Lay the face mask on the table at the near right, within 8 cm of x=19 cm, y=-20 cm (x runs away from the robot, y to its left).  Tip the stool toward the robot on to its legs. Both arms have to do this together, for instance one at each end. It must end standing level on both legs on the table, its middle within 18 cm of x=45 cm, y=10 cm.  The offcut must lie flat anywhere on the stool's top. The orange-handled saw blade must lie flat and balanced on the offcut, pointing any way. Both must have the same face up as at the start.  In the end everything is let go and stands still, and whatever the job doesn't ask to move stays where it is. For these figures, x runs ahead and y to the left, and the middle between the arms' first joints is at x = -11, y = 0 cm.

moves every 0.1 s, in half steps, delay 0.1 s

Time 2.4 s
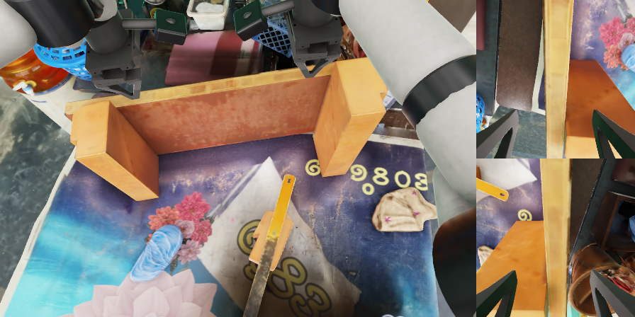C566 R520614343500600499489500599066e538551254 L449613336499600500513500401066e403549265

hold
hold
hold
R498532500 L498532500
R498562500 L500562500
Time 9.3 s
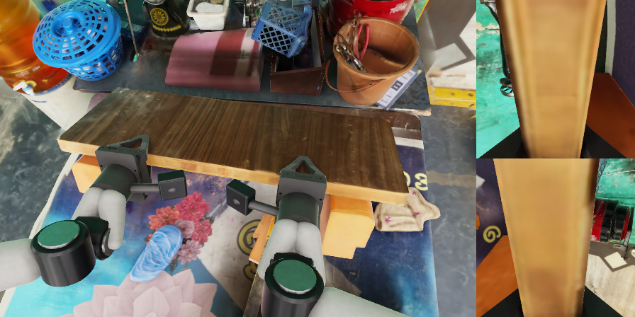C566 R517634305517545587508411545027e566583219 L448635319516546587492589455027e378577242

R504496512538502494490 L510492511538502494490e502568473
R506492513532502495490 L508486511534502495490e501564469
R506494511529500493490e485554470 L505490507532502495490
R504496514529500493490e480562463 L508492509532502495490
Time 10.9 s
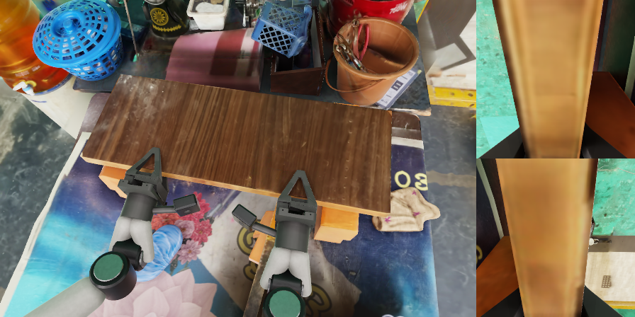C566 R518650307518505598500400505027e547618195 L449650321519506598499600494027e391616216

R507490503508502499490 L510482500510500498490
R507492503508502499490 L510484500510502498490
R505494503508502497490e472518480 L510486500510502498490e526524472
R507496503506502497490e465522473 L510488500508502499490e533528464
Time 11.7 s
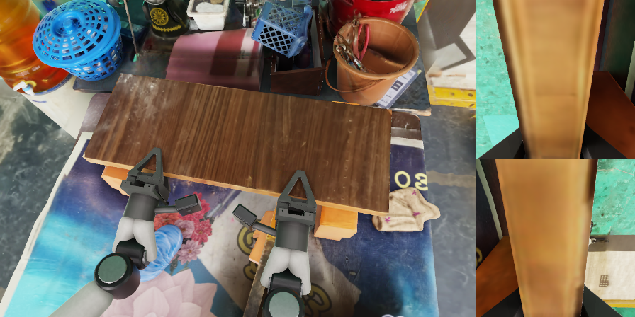C566 R518651308518502598500400502027e539624189 L449652322518503598499600497027e397622209

R504504499 L510500496e533522468
R504508497 L509502494
R506508499 L511504494
R504504499e475510486 L511502494
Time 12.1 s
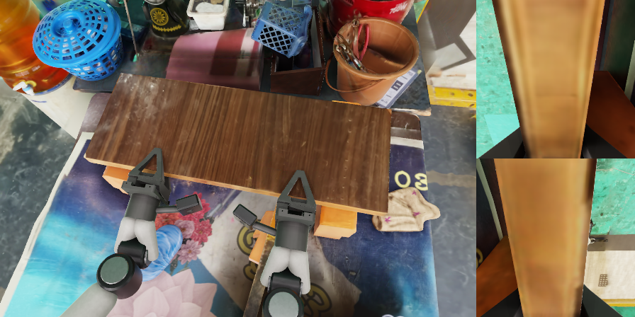C566 R518652308519501598500400501027e535626187 L449652322518502598500600498027e401625206

R504504497e477510485 L511498494e514508488
R506502497 L509498494e512506486
R503502495 L509502492
R504502497 L511500492
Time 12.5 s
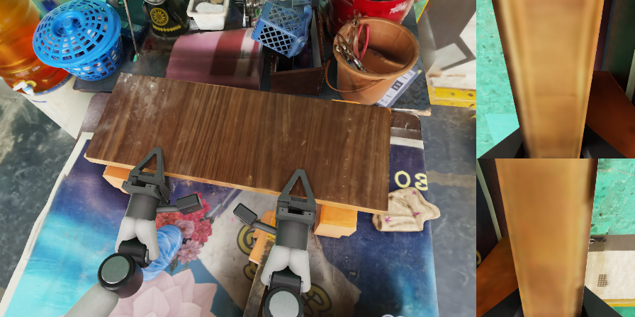C566 R518652308519500598500400500027e533627186 L449652322518501598500600499027e403625205

R504502497 L509500492
R504502497 L511502492
R504502497 L511502492
R504500497 L509500494
L506498497
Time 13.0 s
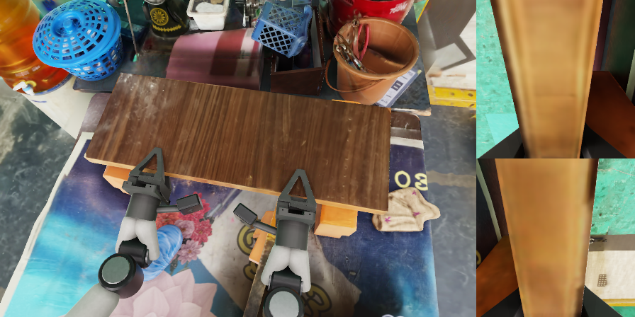C566 R518652308519500598500400500027e533627186 L449652322518501598500600499027e403625205

L506498497
L504500497
L504498497
L504500497
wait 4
R500500500500500500522 L502500500500502498522
R500502500500500500522 L502500500500502500522
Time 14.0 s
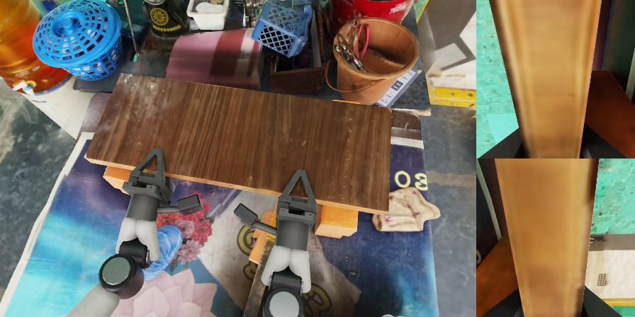C566 R519652308519500598499400500027e533627186 L450652322518501598499600500028e403625205

R500500500500500500520 L502500500500502498520
R490502500 L492506503
R490500500 L492506503
R490500502 L494504503
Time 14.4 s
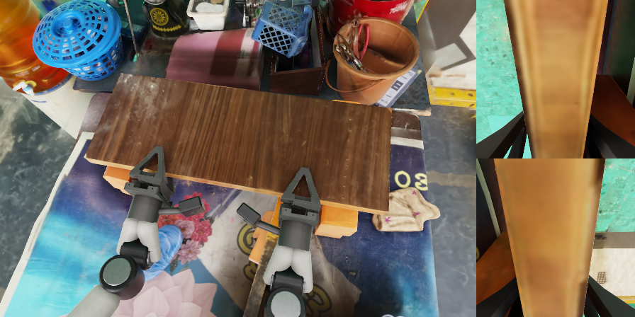C566 R520652308520500598499400500046e533627186 L451652321519500598500600500047e402625205

R492500501 L496502503
R493498479493494497511 L492500477495506509510
R489498459487490494511 L488496451493512517510
R485494432478484487507 L484498426486522529511
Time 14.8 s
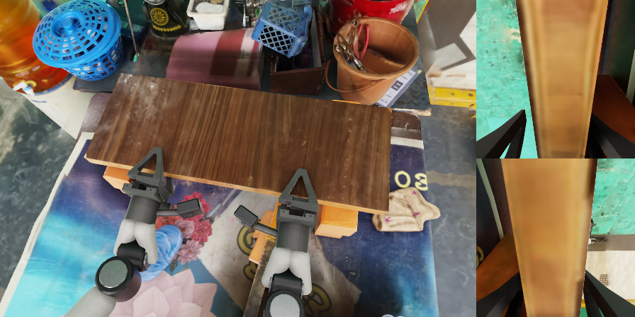C566 R518651305516504599498400504056e537624182 L450650318524502597496600499056e397622202

R482496416471480484500 L482506412481528535506e405432452
R481492422467476481513e588434453 L484502428482534541512e401420479
R482494436462474480513 L497504444480536542509
R484488450462474480510 L501504457478538542508
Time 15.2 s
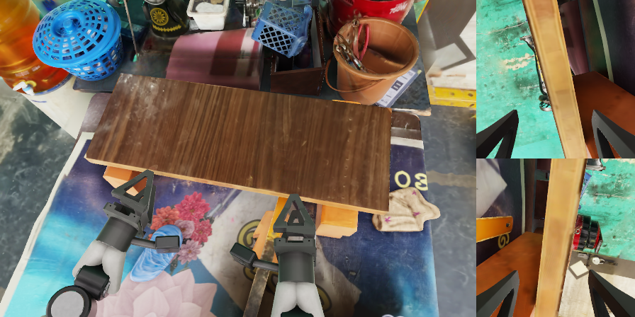C566 R514651290503526596485405526068e552613176 L447650304540522589469595491069e379607200

R485486458464474479500 L500500464480538542500
R484486462464472477505e596386570 L501502465480538542505e426348619
R482484464464470479500e594360604 L504506461478538542500e454318655
R501472480468472475506 L497502468479538546505e484330630
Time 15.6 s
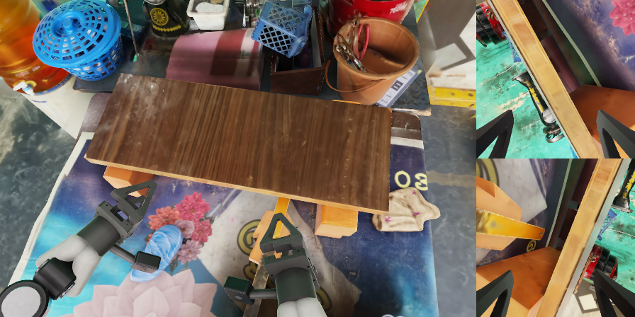C566 R507652279488554583467419548073e568594182 L448651296552547571443582488075e367584214

R507466493472476474500 L490482485485538547500e501362579
R494478487468474479505 L490472504493538546505
R490484487467472481500 L496488486488536540500
R493484495468474479505 L497508468480536542500
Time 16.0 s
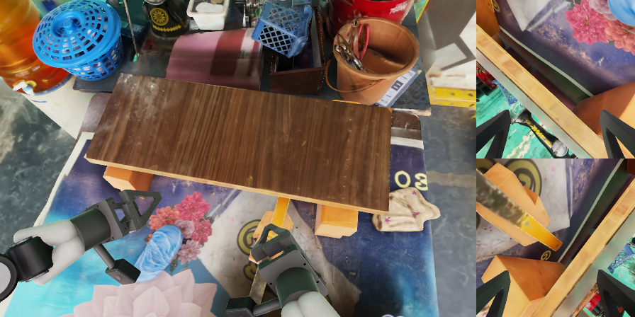C566 R507649275484574565446438557079e575574195 L447650292551570550420559499080e366562229

R489490494467474481500 L494504477484534541500
R485496494467474481500 L497504480486534539500
R486500500467474481500e495474545 L501506482486536539500
R487504508467474483500e489484558 L503512479486534537506
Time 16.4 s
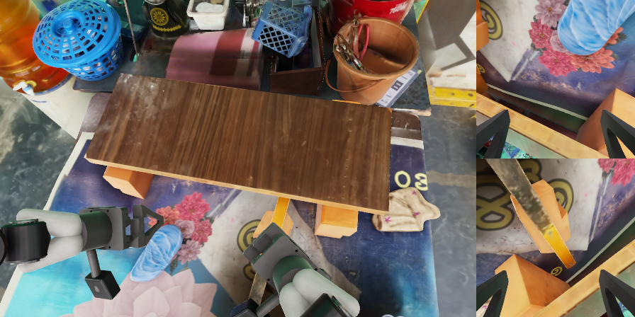C566 R505650271486591540428463559082e576567202 L446652284537589527407534516081e367562230

R492508515467472481500 L503518479484532537506
R487508520469472483506 L505520479484534537505e527568528
R485514510467474483506 L509516482485534535500e537556543
R488510512473478484505e476514563 L508510485489532530500
